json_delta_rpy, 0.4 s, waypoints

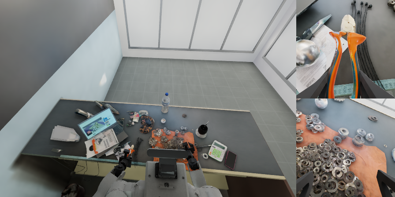R 441 -220 84, 89 14 -44, 27 -93 26, 90. L 316 267 68, 69 -11 -71, -15 -99 1, 44. Camera -67 67 1247, 67 4 -74, 5 -100 -1

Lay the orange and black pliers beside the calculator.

{"right": {"position": {"x": -3.9, "y": 54.7, "z": 16.3}, "rotation": {"roll": -0.6, "pitch": 8.9, "yaw": 27.4}}, "left": {"position": {"x": 38.5, "y": -73.6, "z": 21.0}, "rotation": {"roll": 0.3, "pitch": 0.2, "yaw": -30.0}, "grip": 0.00}}
